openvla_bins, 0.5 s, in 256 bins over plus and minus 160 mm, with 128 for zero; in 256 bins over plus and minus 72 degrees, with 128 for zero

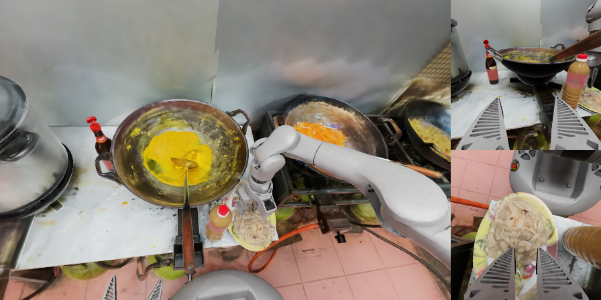R 85 235 840, -9 65 76, -93 23 -30, 42. L -222 334 549, -2 -57 82, 99 10 10, 105. Camera 885, 14 -56 -81

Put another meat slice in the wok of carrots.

128 143 149 128 128 127 93 128 128 128 128 128 128 223
